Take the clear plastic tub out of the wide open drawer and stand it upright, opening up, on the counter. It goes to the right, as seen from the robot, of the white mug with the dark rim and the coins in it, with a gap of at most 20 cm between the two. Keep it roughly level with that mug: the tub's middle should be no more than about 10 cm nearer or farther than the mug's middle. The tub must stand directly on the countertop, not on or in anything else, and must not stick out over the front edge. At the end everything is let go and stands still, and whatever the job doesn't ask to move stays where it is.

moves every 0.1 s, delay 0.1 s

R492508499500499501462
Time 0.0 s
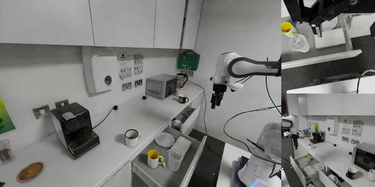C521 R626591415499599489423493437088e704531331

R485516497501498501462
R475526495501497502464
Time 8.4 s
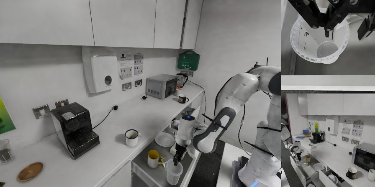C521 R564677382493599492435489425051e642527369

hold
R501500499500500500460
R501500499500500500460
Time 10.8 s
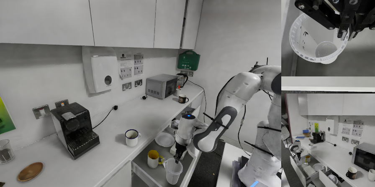C521 R564674382492599493435489425008e645526367

R504414498
R505409500
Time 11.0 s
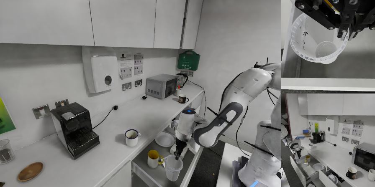C521 R563665383492599493435490424008e652523364

R505408500
R501412507
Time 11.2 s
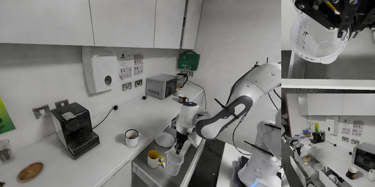C521 R563652383492599494436490424008e661521360

R496416514
R487426527
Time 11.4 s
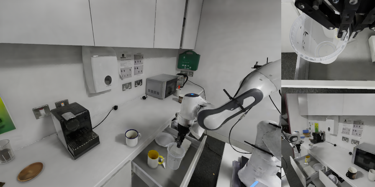C521 R562639384492599494435490424008e668520356

R479435539
R476455545498499498493
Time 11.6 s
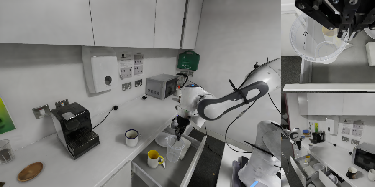C521 R560627387490599494434489426008e672520355

R474471547498498497493
R473484545498497496493
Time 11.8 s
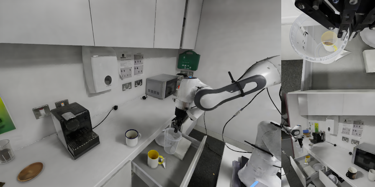C521 R556618396489599494433488427008e670520357

R477493534498497496493
R476497534498497496493
